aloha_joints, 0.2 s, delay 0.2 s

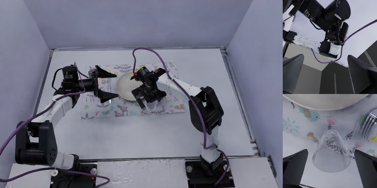R joints 38 116 92 -53 2 8, 319 -55 62, 20 11 -97, 50 -87 1, 89. L joints -5 84 51 7 71 -96, 304 109 254, 22 -97 -14, 52 -1 85, 88. Camera -164 11 949, 52 -2 -85, -3 -100 1
[-0.088, 1.466, 0.896, 0.116, 1.235, -1.675, 0.98, 0.660, 2.021, 1.608, -0.929, 0.037, 0.134, 0.99]

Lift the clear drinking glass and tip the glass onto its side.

[-0.088, 1.466, 0.896, 0.116, 1.235, -1.675, 0.98, 0.660, 2.021, 1.608, -0.929, 0.035, 0.134, 0.53]
